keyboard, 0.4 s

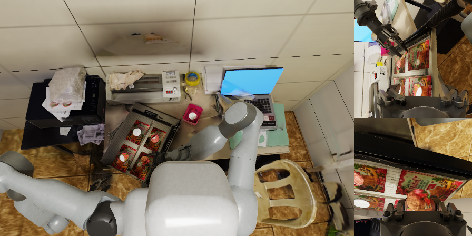R -170 1145 229, -68 72 11, -14 1 -99, 52. L -353 1106 112, 58 52 63, -22 84 -50, 89. Camera 1234, 1 92 40, 100 -1 0

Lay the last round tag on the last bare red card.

R> a10 f25 s10 x2
